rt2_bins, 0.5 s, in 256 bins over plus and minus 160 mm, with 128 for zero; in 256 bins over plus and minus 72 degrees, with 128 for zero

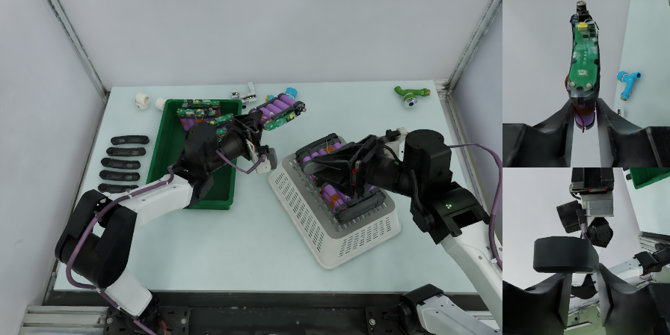R 224 -89 341, 54 79 -28, -36 -9 -93, 26. L 417 32 248, 61 -79 -6, -32 -17 -93, 22. Camera -177 4 963, 54 6 -84, 2 -100 -6

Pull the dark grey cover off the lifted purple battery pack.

0 143 150 120 120 79 147 255 106 186 104 111 174 114 255
